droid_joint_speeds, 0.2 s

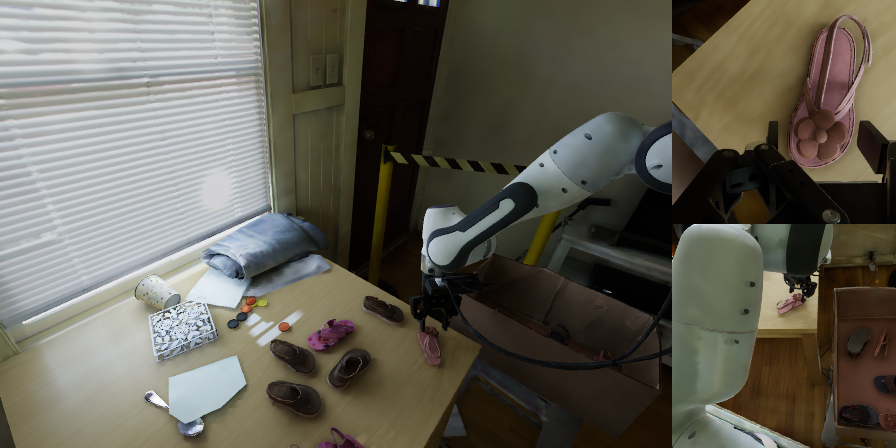R joints 1 54 9 -97 2 135 30, 567 129 43, -29 13 -95, 40 92 0, 62. Camera 176 702 754, 73 -45 -52, -51 -86 3

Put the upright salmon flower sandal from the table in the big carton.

[0.00, 0.03, 0.00, 0.01, 0.00, 0.02, 0.00, 0.30]
